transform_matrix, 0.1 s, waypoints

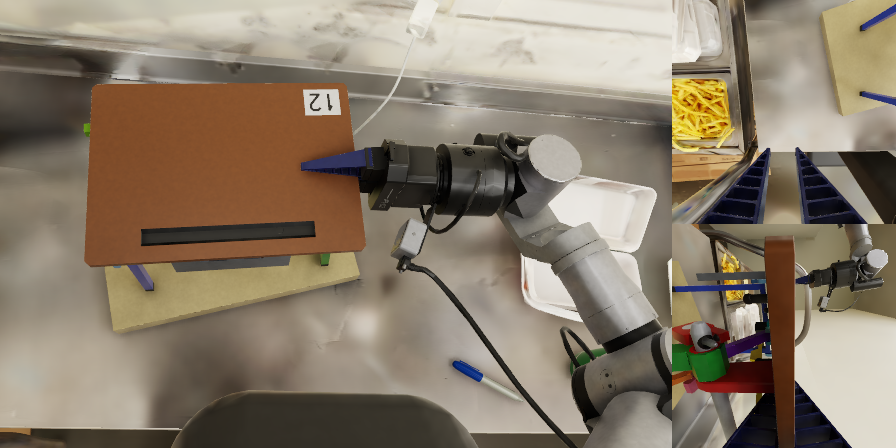R 413 -38 286, -8 100 0, 0 0 100, 9. L 299 387 308, 17 1 -99, 0 -100 -1, 27. Camera 142 10 878, 32 -13 -94, 1 -99 14
right matrix: -0.997 0.002 -0.083 0.413 -0.083 -0.001 0.997 -0.038 0.002 1.000 0.001 0.286; gripper: 0.009
left matrix: 0.986 -0.004 0.169 0.299 -0.005 -1.000 0.009 0.387 0.169 -0.010 -0.986 0.308; gripper: 0.027

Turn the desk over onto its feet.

right matrix: -0.997 0.003 -0.082 0.413 -0.082 0.013 0.997 -0.038 0.004 1.000 -0.013 0.282; gripper: 0.000
left matrix: 0.986 -0.004 0.170 0.299 -0.005 -1.000 0.008 0.387 0.170 -0.009 -0.985 0.308; gripper: 0.029
